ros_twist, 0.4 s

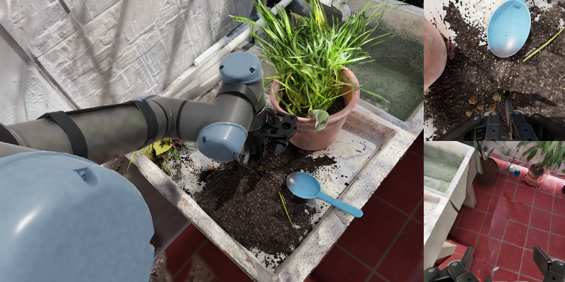R 368 -371 413, 47 -2 -88, -1 -100 2, 88. L 459 225 60, 0 0 -100, -100 0 0, 12. Camera 80 -2 753, 45 42 -79, 44 -87 -22

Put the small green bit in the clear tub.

right_twist: {linear: {x: 0.000, y: 0.000, z: 0.000}, angular: {x: 0.00, y: 0.00, z: 0.00}}
right_gripper: {position: 0.088}
left_twist: {linear: {x: -0.002, y: -0.035, z: -0.057}, angular: {x: 0.00, y: 0.00, z: 0.00}}
left_gripper: {position: 0.013}
